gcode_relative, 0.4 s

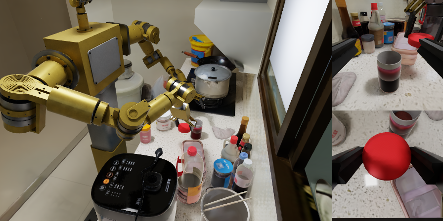R 405 86 134, 5 45 -89, 99 -10 0, 70. L 429 224 170, 53 -83 -17, -85 -53 -1, 89. Camera 626 -814 873, -28 78 -56, 94 34 0

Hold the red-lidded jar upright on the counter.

T1 G91 G1 X-37.9 Y57.4 Z-87.1 A1.8 B-1.2 C-8.0 S29.1
T2 G91 G1 X0.0 Y0.0 Z0.0 A0.0 B0.0 C0.0 S91.0
